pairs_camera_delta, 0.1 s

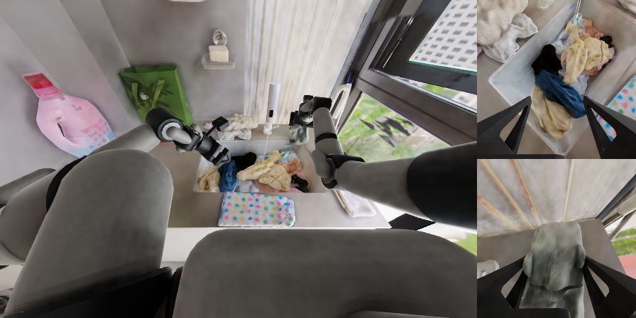R 326 -191 758, 12 0 99, 98 14 -12, 81. L -69 -22 549, 46 26 85, 67 53 -52, 89. Base. Camera 471, 0 -70 -71

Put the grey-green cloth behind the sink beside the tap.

R: position x=-17 y=+3 z=+8 rotation rx=+0.3 ry=-0.7 rz=-0.4 grip=-39 | L: position x=+0 y=+0 z=+0 | base forward=+0 left=+0 turn_left=+0.1
